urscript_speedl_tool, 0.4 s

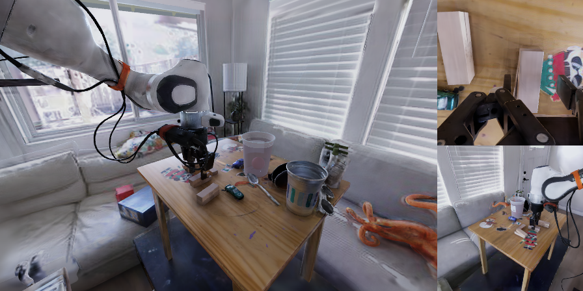R -78 320 525, -2 100 -2, -74 0 67, 55. Camera 356, -1 38 92, 100 2 0

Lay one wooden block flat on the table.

speedl(in_tool([0.000, -0.001, 0.002, -0.01, -0.01, 0.00]), a=5)
rq_move(96)
